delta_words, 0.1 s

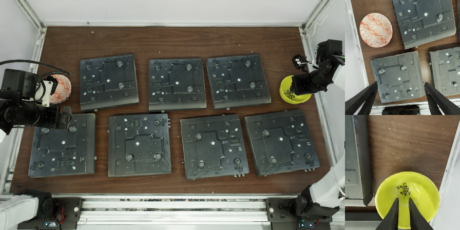R 453 805 415, -4 97 23, 99 1 16, 17. L -355 699 267, 4 95 32, 99 0 -14, 88. Camera 861, 0 93 36, 100 0 0

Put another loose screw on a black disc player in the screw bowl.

R left 14 up 37 near 6 ccw 2 open 1 L right 0 tipaway 0 open 1
